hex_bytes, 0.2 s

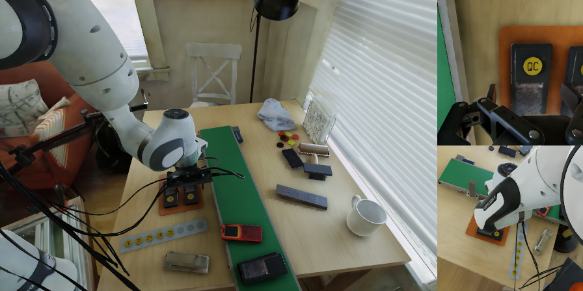R -120 663 477, 0 100 0, -98 0 -20, 88. Camera 679, -1 68 74, 100 2 0

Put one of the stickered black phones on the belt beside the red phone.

800800800800800800000
